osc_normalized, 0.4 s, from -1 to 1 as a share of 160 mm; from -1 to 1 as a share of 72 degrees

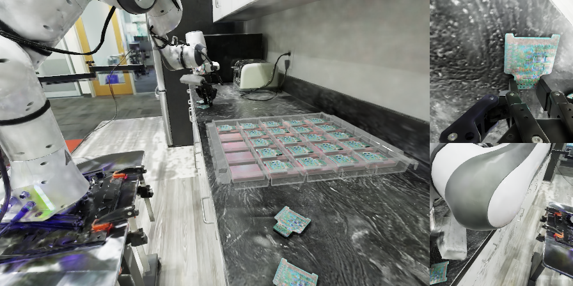R 515 544 14, 16 12 -98, -61 79 0, 29. Camera 334 -521 324, 17 88 -45, 98 -21 -3

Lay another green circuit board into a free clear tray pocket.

[0.003, -0.045, 0.228, 0.001, -0.002, -0.012, 1.00]
